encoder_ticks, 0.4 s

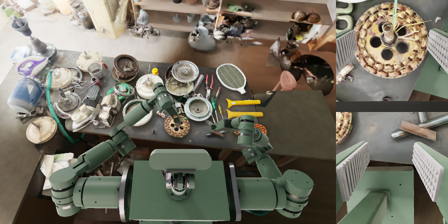R joints 148 -89 47 120 52 -133 -96, 363 -228 192, 27 15 -95, -4 -98 -17, 48. L joints -139 -116 139 -72 -29 104 8, 467 -9 162, 7 -28 -96, -96 -29 1, 75. Camera -94 17 1238, 48 3 -88, 1 -100 -2
3727,1039,2581,3419,2639,531,954,48,463,727,3625,1225,1714,3230,2138,75

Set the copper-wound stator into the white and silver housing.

3727,1039,2581,3419,2639,531,954,49,434,714,3610,1393,1673,3145,2284,45
